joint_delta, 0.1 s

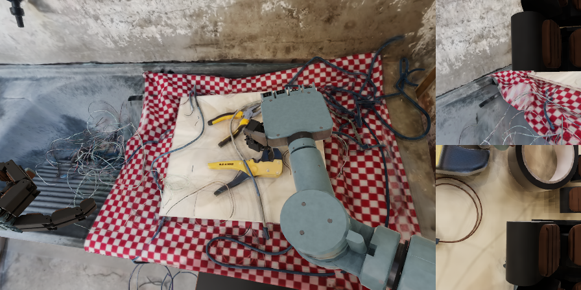R joints -22 118 -24 -36 -3 56 104, 543 -15 129, -11 2 -99, -97 22 11, 43, tips -71 -72 109, -84 -132 118, -56 -132 113, -14 -82 62, 5 -92 54. L joints -93 -51 -126 80 -104 -131 -16, 362 428 205, 93 2 -35, 2 -100 -2, 147, tips -81 47 121, -118 210 87, -92 222 82, -12 82 61, 8 92 52. Camera 292 -9 604, 39 21 -90, 16 -97 -16

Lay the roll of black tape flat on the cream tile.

R500501497501501500503484t500500500i500499500m500500500l500500499 Lm500500500r500500500l500500500
